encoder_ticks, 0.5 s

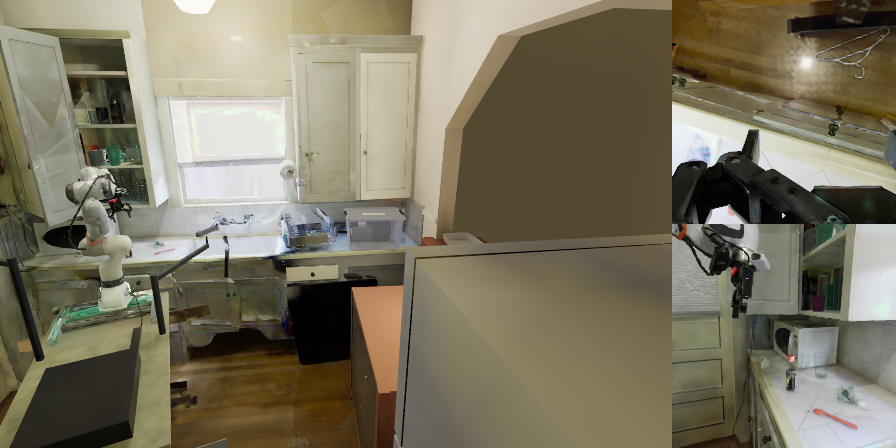R joints -4 -21 5 -126 -12 92 6, 384 -49 349, -22 -23 -95, 4 97 -25, 90. Camera -2258 -447 1061, 88 -37 -31, -39 -92 0
1999,1804,2108,618,1909,3096,2113,90

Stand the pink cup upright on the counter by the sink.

1977,1863,2091,682,1991,3087,2206,90
